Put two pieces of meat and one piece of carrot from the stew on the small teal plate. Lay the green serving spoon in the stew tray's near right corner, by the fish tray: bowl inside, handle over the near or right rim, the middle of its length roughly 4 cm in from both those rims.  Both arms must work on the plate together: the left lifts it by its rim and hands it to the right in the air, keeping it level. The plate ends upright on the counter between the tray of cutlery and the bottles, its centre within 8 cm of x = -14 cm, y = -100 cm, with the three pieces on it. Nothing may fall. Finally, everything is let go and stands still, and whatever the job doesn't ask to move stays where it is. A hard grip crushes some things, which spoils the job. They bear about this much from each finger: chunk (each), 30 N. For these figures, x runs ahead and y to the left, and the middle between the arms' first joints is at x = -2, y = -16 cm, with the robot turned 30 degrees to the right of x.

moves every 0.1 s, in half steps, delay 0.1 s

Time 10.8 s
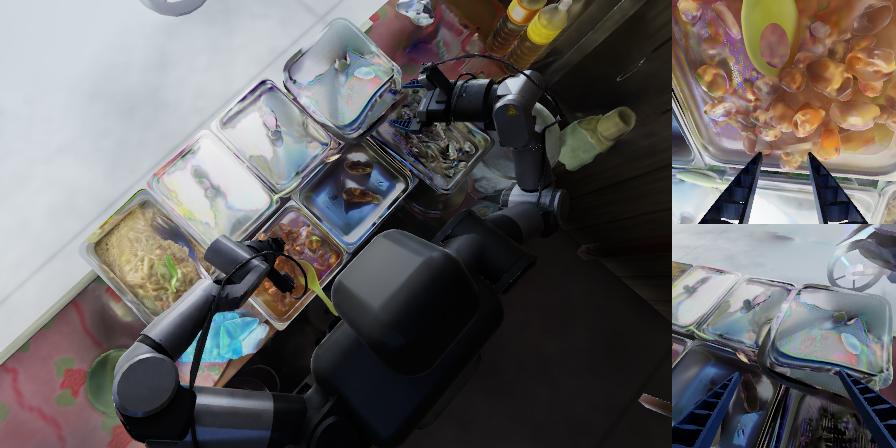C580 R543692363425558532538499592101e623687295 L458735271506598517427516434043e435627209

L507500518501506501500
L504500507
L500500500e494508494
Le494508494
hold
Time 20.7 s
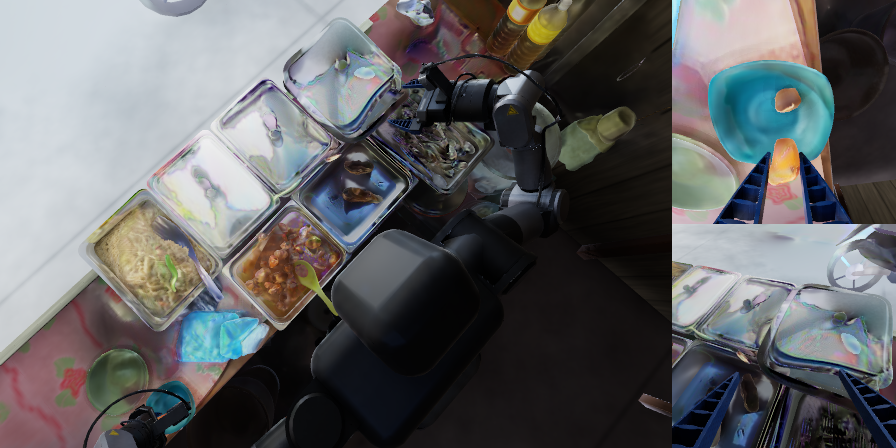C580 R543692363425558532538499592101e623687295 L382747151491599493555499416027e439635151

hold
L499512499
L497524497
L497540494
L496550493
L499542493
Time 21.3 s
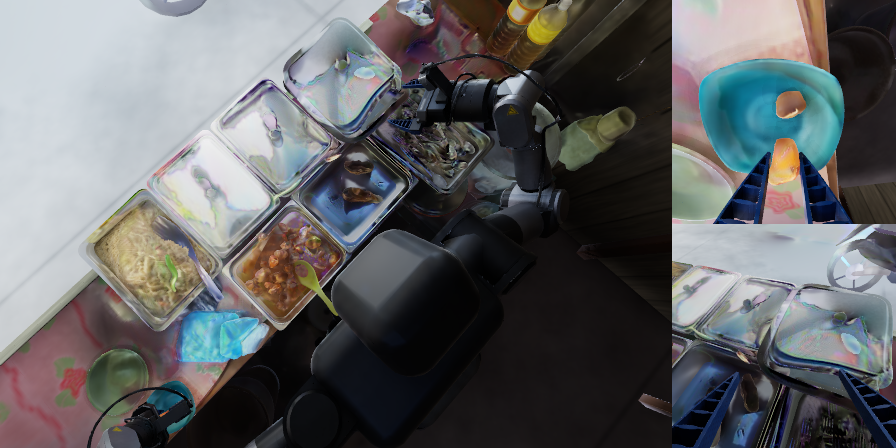C580 R543692363425558532538499592101e623687295 L381755151490599494555500416027e437638154

L500526494
L500512497499500501514
L500506500500500500512
L501502501500502500507
hold
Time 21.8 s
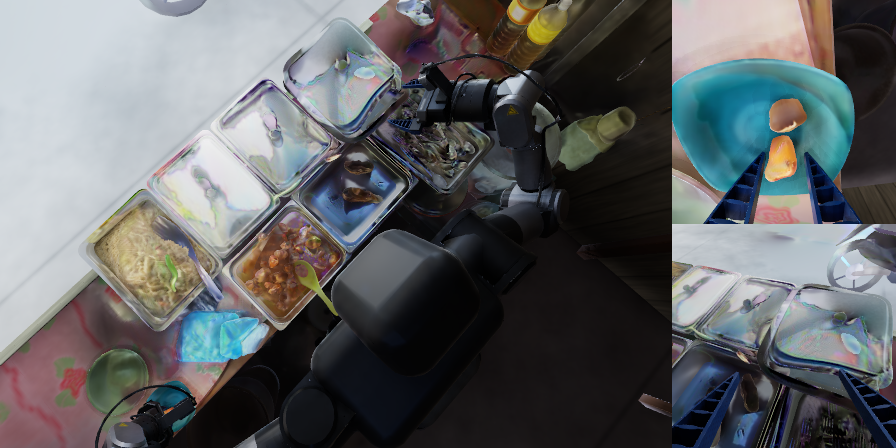C580 R543692363425558532538499592101e623687295 L381758150490599493554499416037e435641156

hold
hold
L501486501
L504474504
L510444513
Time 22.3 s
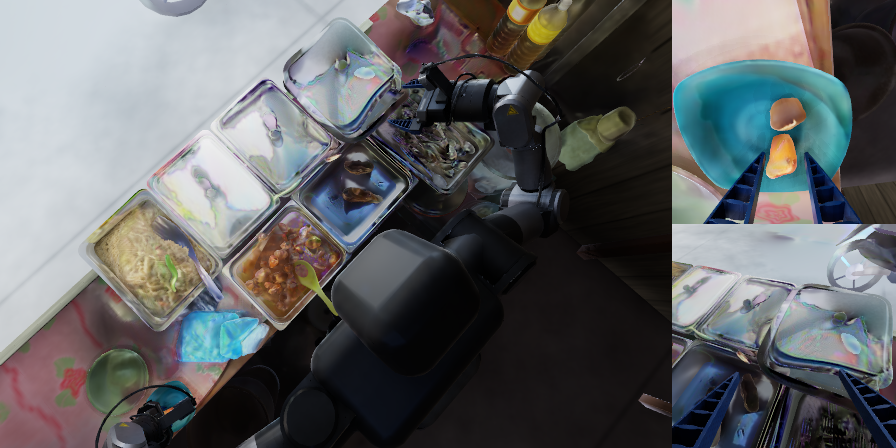C580 R543692363425558532538499592101e623687295 L381757150490599493554499416037e436640155

L516418521
L524408541
L536410561503502500500
L553436586504504499500
L566460598504502499500
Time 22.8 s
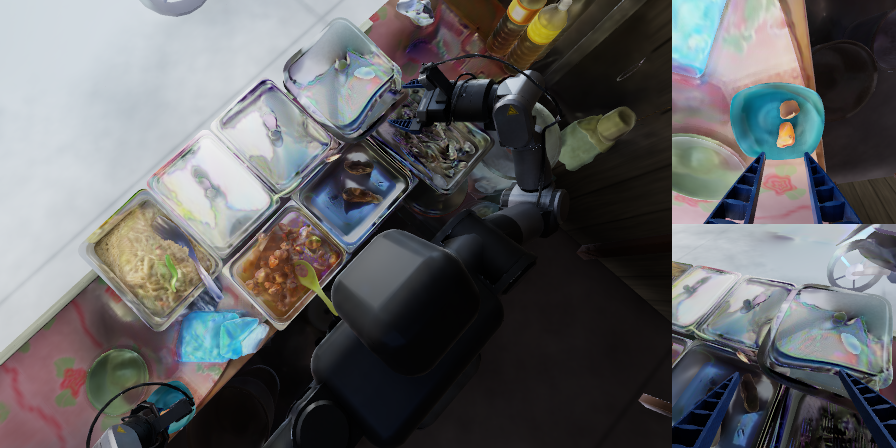C580 R543692363425558532538499592101e623687295 L391736161491599492555498417037e446631144

L577482604504504496500
L579494605503504497500
L583500604503504497500
L583500604503506497500
L583500604501506496500
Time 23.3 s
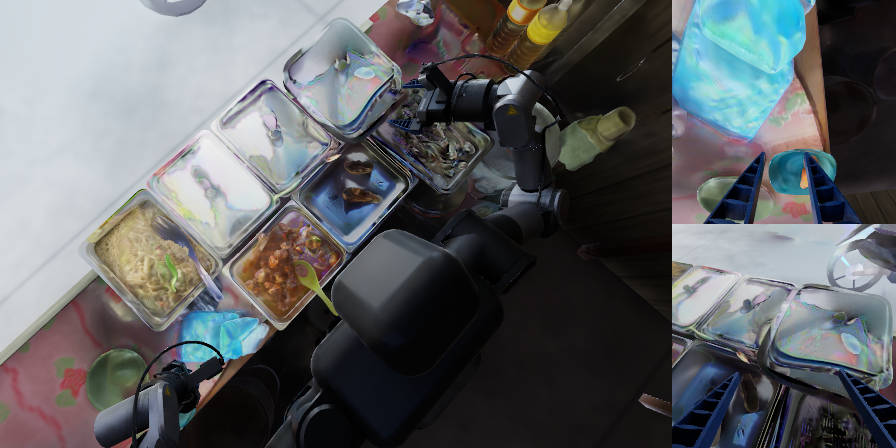C580 R543692363425558532538499592101e623687295 L412734188494600495555499417037e445630146

L583500604501506496500
L583500604503506497500
L584500603503506497500
L583500604501506496500
L583500604503506497500
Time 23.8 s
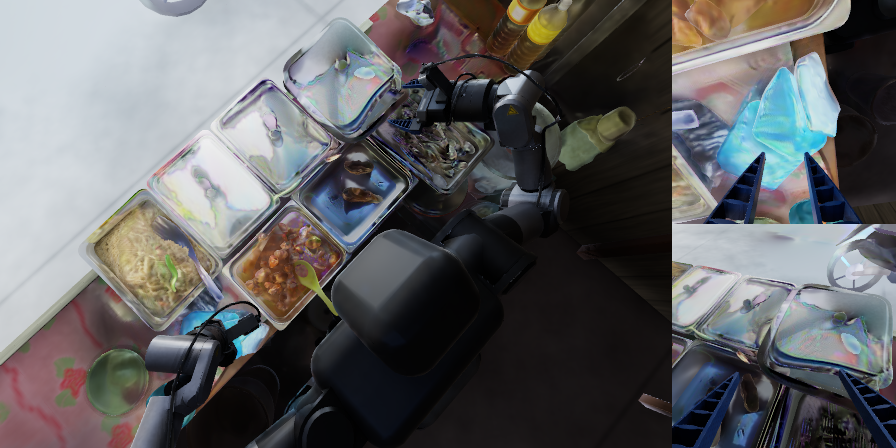C580 R543692363425558532538499592101e623687295 L434734214498600496554498416037e436629164

L583500604503506497500
L584500603503506497500
L576500594503506497506
L564500583503506497506
L544500558e506494571
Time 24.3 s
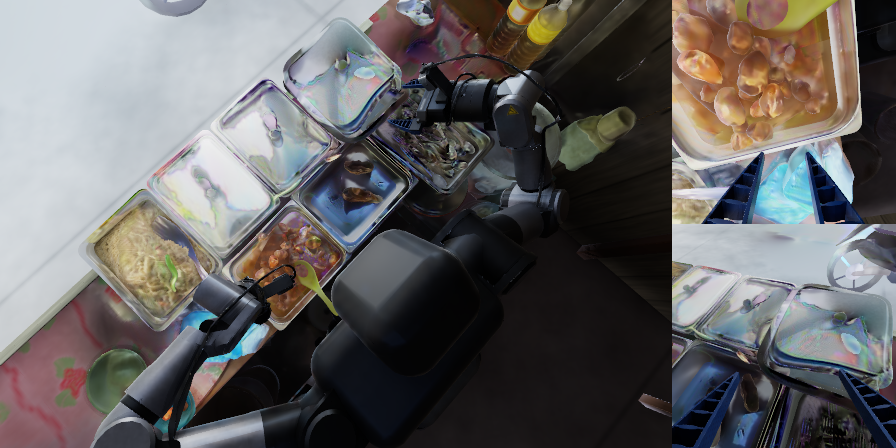C580 R543692363425558532538499592101e623687295 L454735239500600498552498415042e431629189

L527500535e509492545
L510500515
L503500506
hold
hold
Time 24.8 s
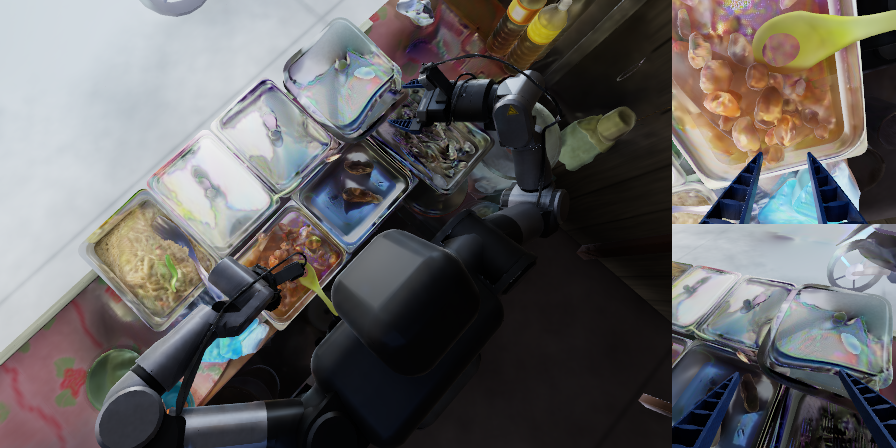C580 R543692363425558532538499592101e623687295 L457735243501600499551499414042e431629198

L501510501
L501518501
L501538499
L499552499
L501548496
L503540497
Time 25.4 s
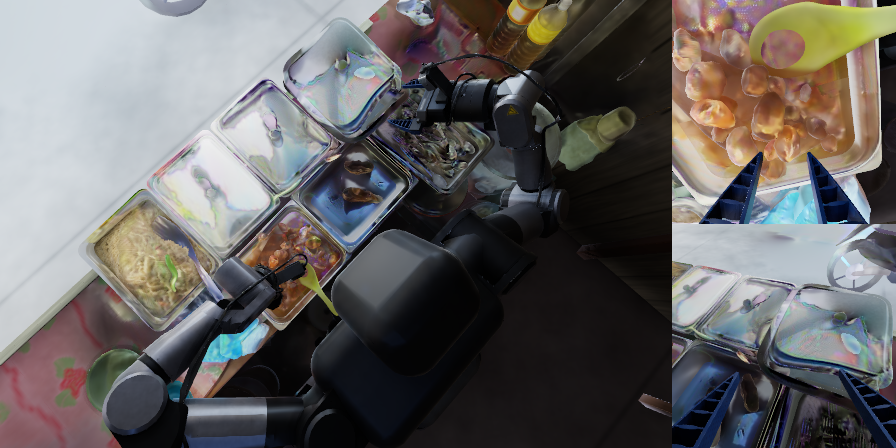C580 R543692363425558532538499592101e623687295 L457743244500600499551499414042e431633201

L501530499
L500522497
L501512499501500499494
L501506499501500499494
L500502497499500499488
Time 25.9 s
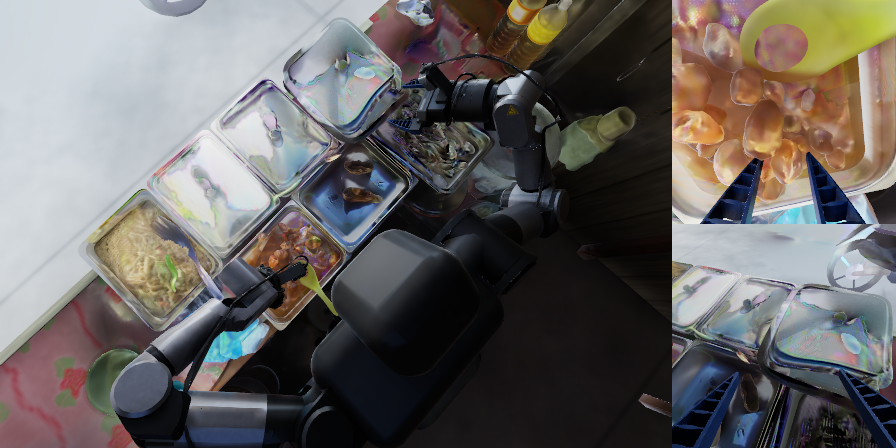C580 R543692363425558532538499592101e623687295 L457748244501600500551499414038e430636203

L501502499499500499488
L500502500500498500488
L500502500500500500488
L500502500500502500494
L500486500500500500494
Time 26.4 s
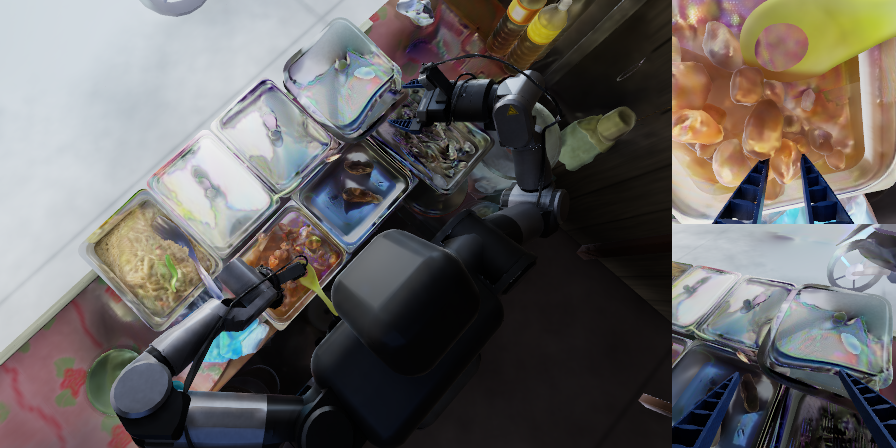C580 R543692363425558532538499592101e623687295 L457748243501600500552499414028e430636202

L501472499500500500494
L491436492500500500504
L483410486
L452424458500498503500
L426450427499498504500
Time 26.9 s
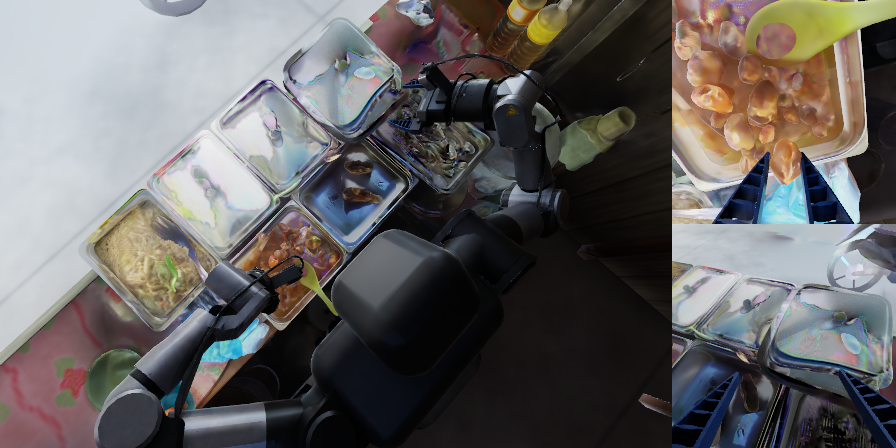C580 R543692363425558532538499592101e623687295 L452733239501600499551499414028e432629190

L412478405499496504500
L409494402499496504500
L409502396496496504500
L406502396497494503500
L406502396499494504500
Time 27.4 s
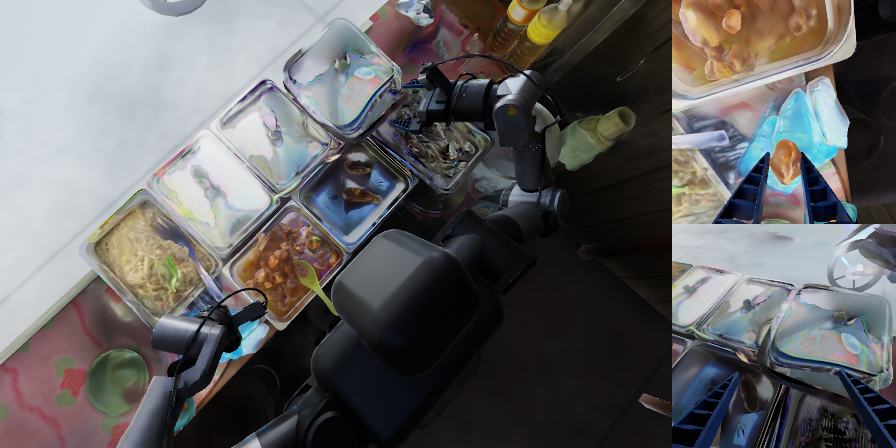C580 R543692363425558532538499592101e623687295 L428731213497600497551499414028e436628162

L406502396499494504500
L406502396497494503500
L407504398497494503500
L409508399499494504500
L411512399499494504500
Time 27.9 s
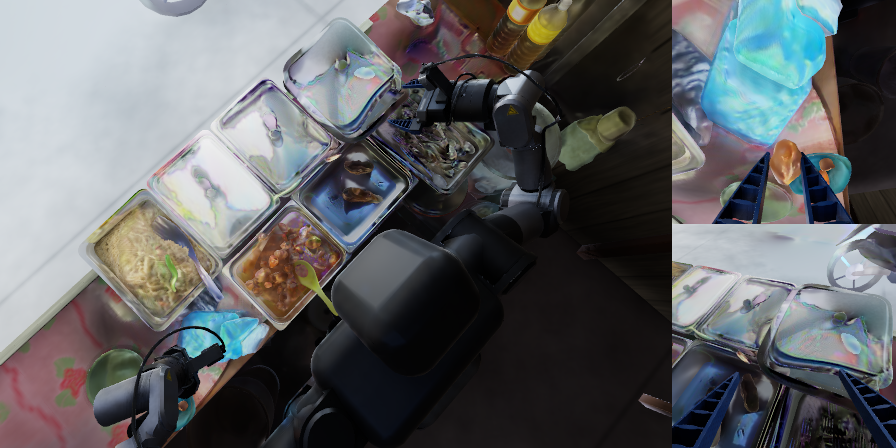C580 R543692363425558532538499592101e623687295 L403731187493600495552500414028e443630148

L416526403499494504500
L417540407499494504500
L431554421
L443562433
L466550455
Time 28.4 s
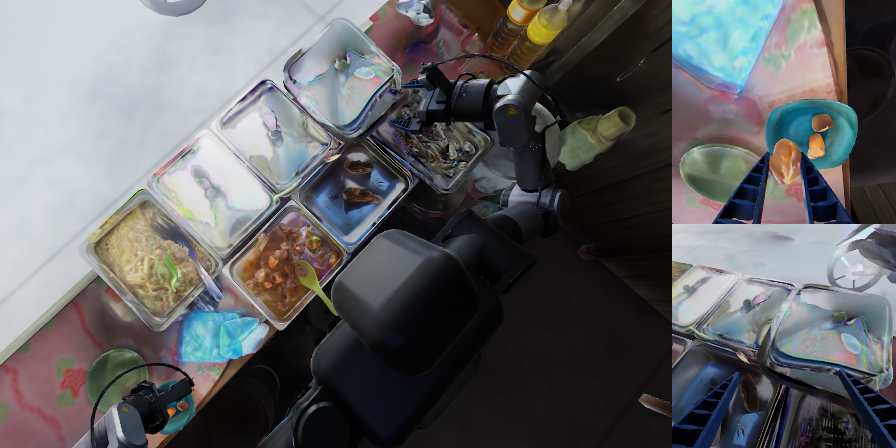C580 R543692363425558532538499592101e623687295 L383742166490599495553501415028e441632150

L480536469
L491518489
L497506494
hold
hold
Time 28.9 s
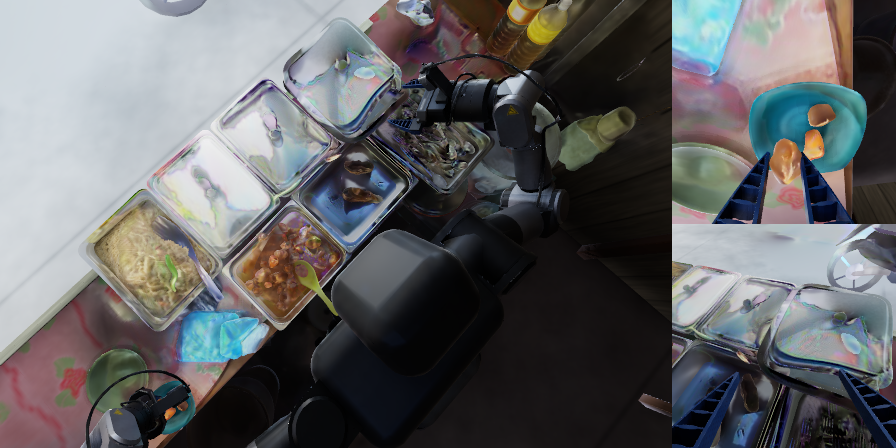C580 R543692363425558532538499592101e623687295 L381747162490599494554500416028e437636155

hold
L499510501
L497524500
L499540496
L499552493
L499542493
L500526494
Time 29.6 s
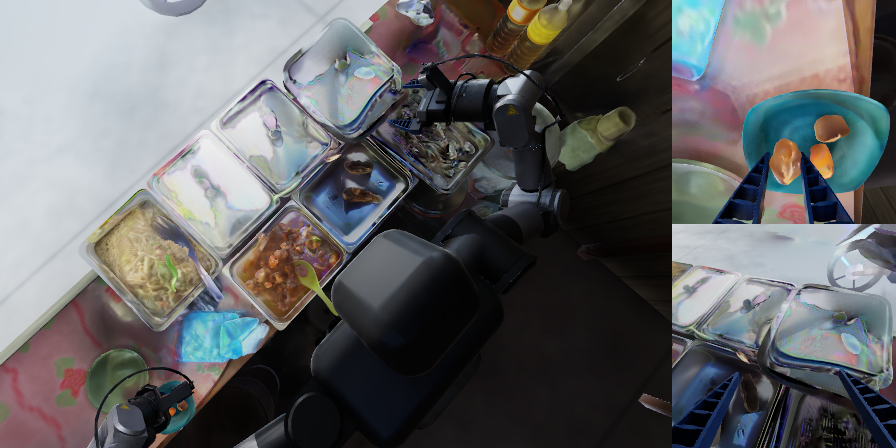C580 R543692363425558532538499592101e623687295 L380756162490599494554500416028e434639158

L497512500500500500514
L499506501500500500512
L499502501500500500507
hold
hold
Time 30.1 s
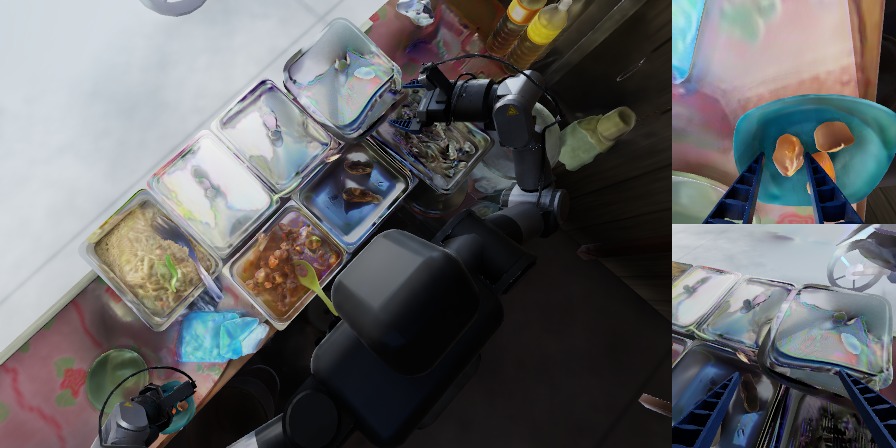C580 R543692363425558532538499592101e623686294 L380758161490599494554500416039e434640159

hold
R496502490501494499500 L503490500
R491504480503488497500 L504482499
R481512456504472496495e520474494 L508470494503498503500
R473516439507458496495e524466496 L513462493506498503500
R471528421508448489491 L517456489509498506500
R464528406511440489493 L520454489510496507500
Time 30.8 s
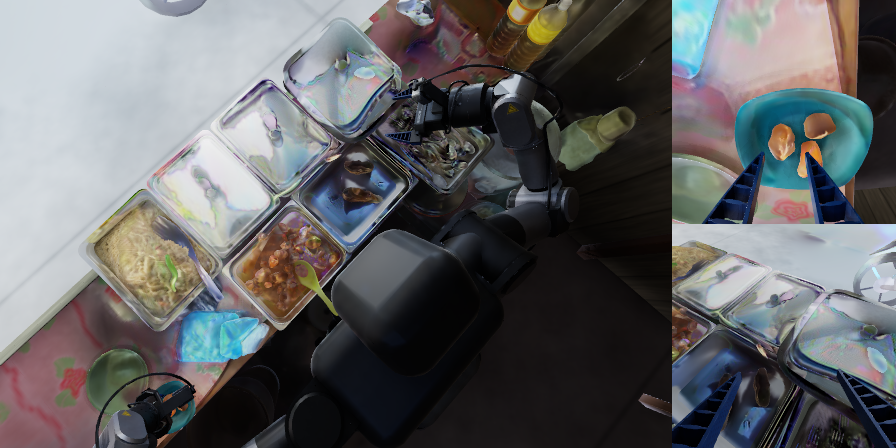C580 R538695350421560512508491599094e625682295 L383750159488599497555504417039e439636152

R458526400513434490490e504466527 L524468487517492511500
R457526401511434491493e505450538 L524480487524490518500
R462534398510434487490 L527490481524488518500
R461532394511434489493 L528494480523488517500
R457530393513434490490 L528498480523490517500
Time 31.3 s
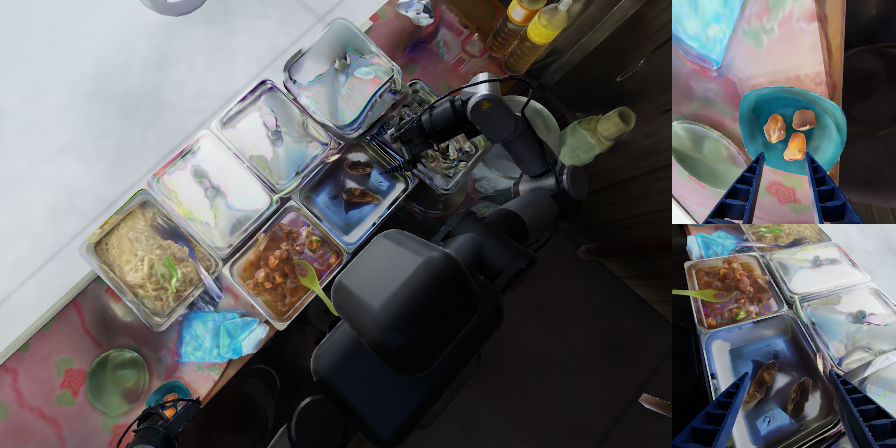C580 R527702323432568473449482584078e623673305 L388745156473595514559528425039e454632137

R458532389513432490493e465428572 L527500481523490517500
R458534386513430490490e454410581 L524500484526488517500
R465542384513432487493 L523500486526488517500
R462540382513432490490 L523502488524486518500
R459538382514430494492 L521500493526488520500
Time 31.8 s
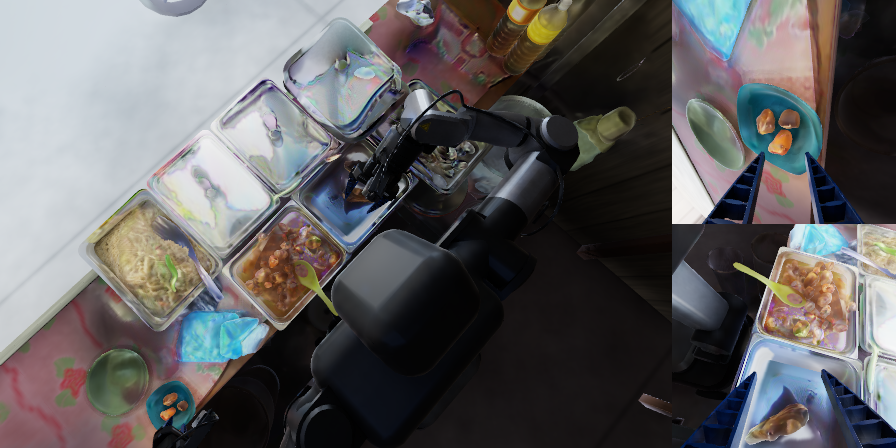C580 R517713294464577447409483537062e605664322 L394745150456585529559552438039e473640125

R455536377513430496490 L523500488526488520494
R454536373511432497493e325554533 L521500487526488520494
R457540373510434499490e322538510 L520500489524488518493
R462546379510438496493 L518500487523488520500
R464548377507440496491 L513510490523488520500
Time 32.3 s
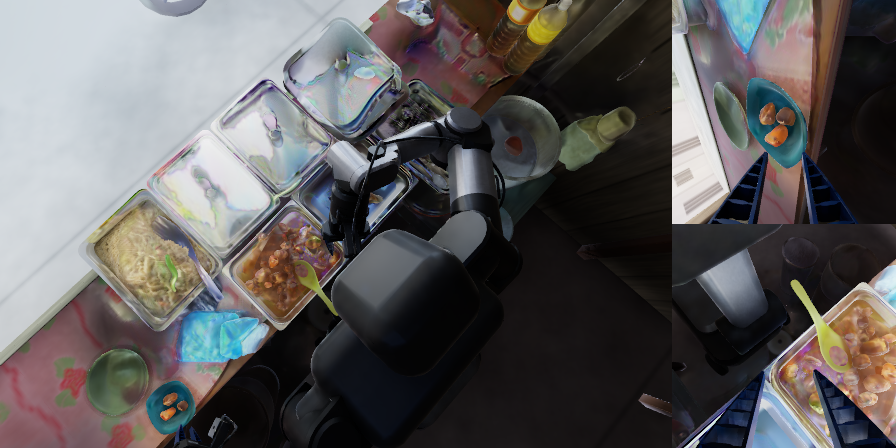C580 R508723265497583445403486483048e569675329 L400745147441570540554571455032e496659119

R466550377507442496494 L510520490523488517500
R472546389507450496492e352498433 L506522497517492514500
R474542401507456499495e374482432 L501522499514492511500
R481530439507470499500 L496520504509496506500
R488518460504482499500 L493520504
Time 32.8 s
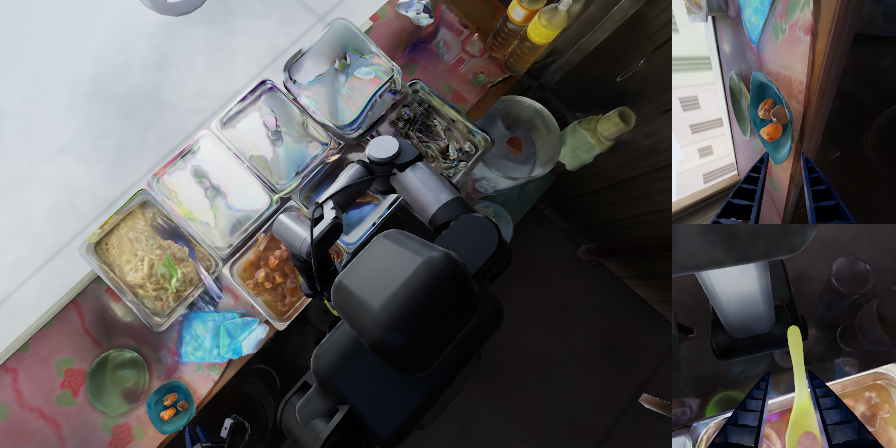C580 R500735236524586455421491440036e532679315 L402751144429556544547583470031e510679125

R496508484503492500500 L496512507
R500502494e489482500 L500506506
Re493482504 L500502503
R499502504
hold
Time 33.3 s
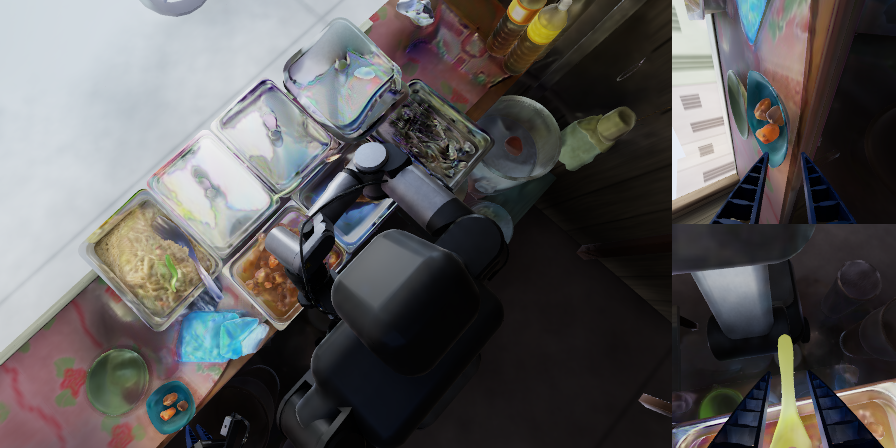C580 R499737234526586457423492437036e527677311 L401752145429555544547583470031e508682126

hold
R504512496 L493508507
R507524490 L485514513
R513534484 L475518517
R515538481e492486500 L470520519
R514532483e487474502 L476516516
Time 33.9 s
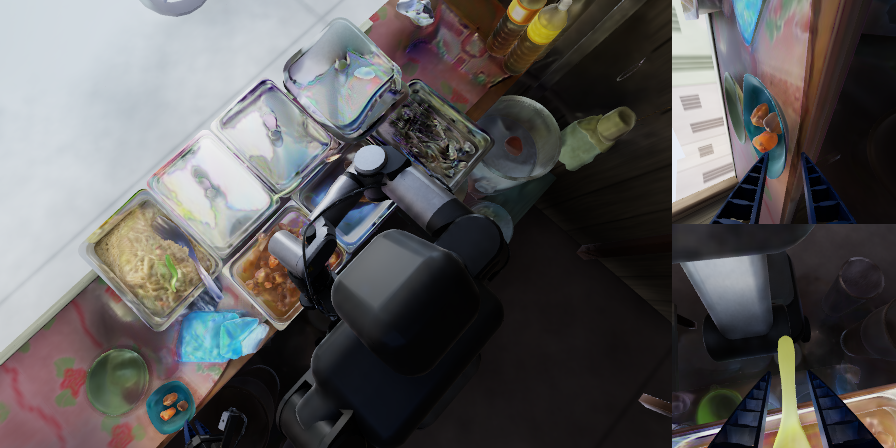C580 R501743230526586455423491437036e527678310 L397756148430556544547583470031e506684127

R507526499 L480512511
R504514499501500499464 L487508504501498501470
R503506497500500500464 L494502503501498501470
R503502497499500499480e493482501 L497500500500500500484
R501502499499500499490e493482501
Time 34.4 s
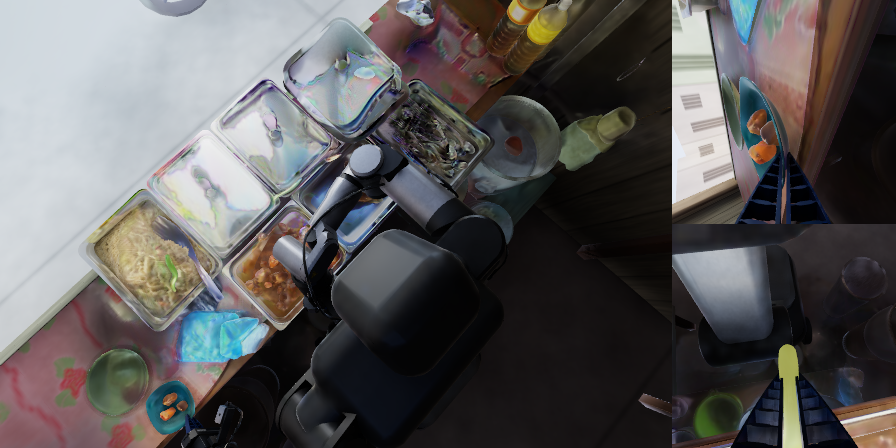C580 R502746230526586456423491437011e525676311 L395758150429555544547584471003e503686128

R499502504503500500490
R499500501501500501490
hold
R507492501 L499486501
R517486506 L500472500
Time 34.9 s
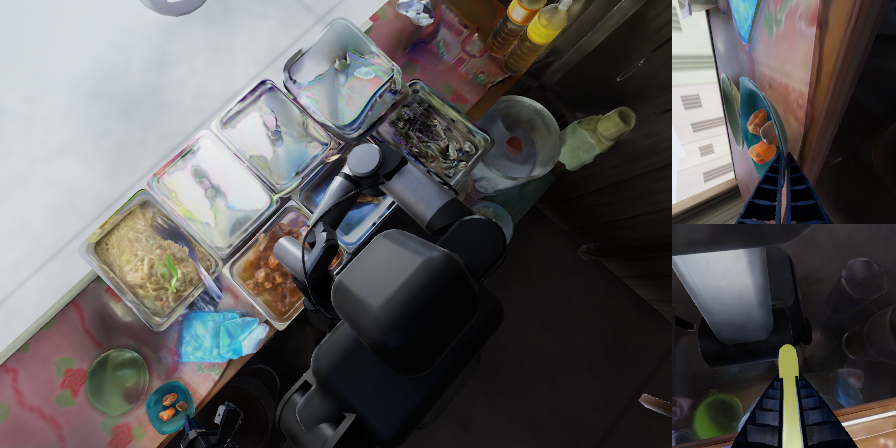C580 R503745230526586457423492437011e525673311 L395757150430555545547584471003e503684127

R513464515501494501490 L501438499
R504444524500488503490 L501414499
R512462551503466508490e499440521 L506402514499508501498
R527488572506448514490e503440523 L512400528499514501498
R535502587509444514490 L520414562497526500498
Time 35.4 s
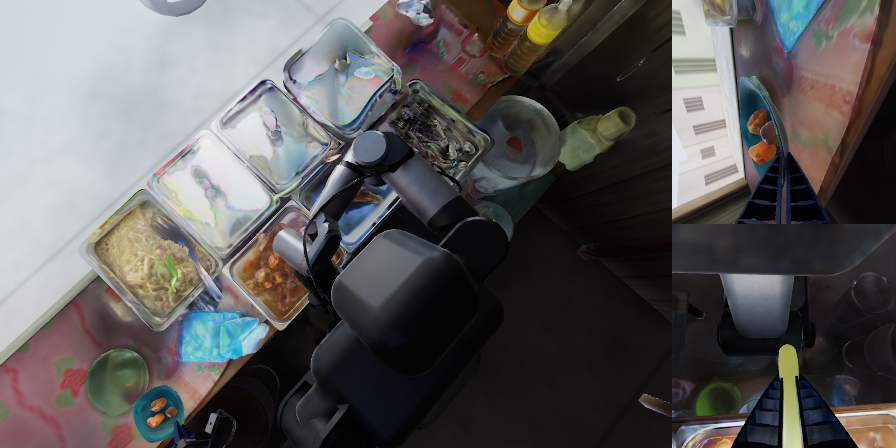C580 R507738240531588465441489420011e526665316 L396736153431554548545584469003e504672122

R539504586509442514490 L528432592497536500498
R539504586509442514490 L536450611500544500498
R540502585507440513490e521448524 L539460617500546500498
R537506582507444513490e521442524 L542468623500548500498
R535506582509446511490 L543474624500552503498
